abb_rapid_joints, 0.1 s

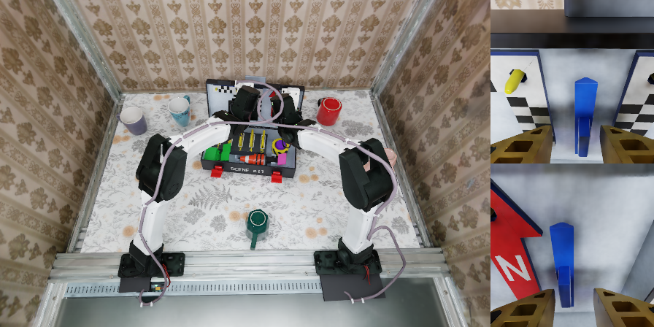R joints 25 108 74 -3 30 20, 493 -141 155, 84 -13 -52, -14 -99 1, 25. L joints -40 122 98 -9 -27 -16, 520 6 169, 86 -9 -50, -10 -99 1, 30. Camera -159 8 901, 51 0 -86, -1 -100 -1
T_ROB_R: MoveAbsJ [25.2,107.6,74.4,-3.3,30.1,20.2], vmax, fine, tool0;
T_ROB_R: g_MoveTo 25.0;
T_ROB_L: MoveAbsJ [-40.2,122.4,97.8,-8.7,-26.6,-16.5], vmax, fine, tool0;
T_ROB_L: g_MoveTo 30.2;

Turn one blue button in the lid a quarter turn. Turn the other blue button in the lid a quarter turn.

T_ROB_R: MoveAbsJ [25.1,108.3,76.6,-4.8,28.7,19.9], vmax, fine, tool0;
T_ROB_R: g_MoveTo 26.0;
T_ROB_L: MoveAbsJ [-40.0,122.9,98.8,-10.8,-24.7,-16.1], vmax, fine, tool0;
T_ROB_L: g_MoveTo 29.4;
